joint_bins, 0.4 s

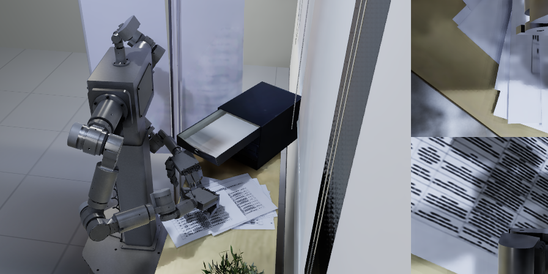R joints -107 74 -122 112 60 -30 120, 319 -198 46, -25 4 -97, -86 -47 20, 96, tips -60 -42 149, -90 -150 147, -68 -174 144, -6 -90 64. L joints -54 -111 -80 80 -96 -46 -30, 245 -14 26, -10 -5 -99, 88 -46 -7, 94, tips -60 62 142, -80 167 130, -59 194 128, -11 105 32. Camera 491 -1561 1374, -8 82 -56, 99 10 0

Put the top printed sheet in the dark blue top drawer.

113 119 133 141 135 130 120 198 128 128 128 128 128 128 128 128 128 128 128 128 128 128 128 128 128 128 128 189 128 128 128 128 128 128 128 128 128 128 128 128
